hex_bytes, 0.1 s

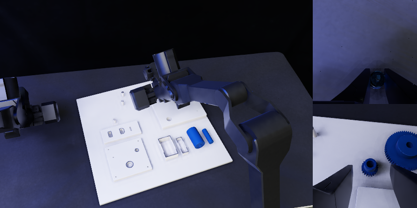R -9 659 619, -31 70 64, 90 -1 44, 33. L -393 703 552, -15 76 63, 97 -1 24, 10. Camera 734, -1 76 65, 100 1 0

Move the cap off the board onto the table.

7FC8008048008008009F67F0806813800800800F0E
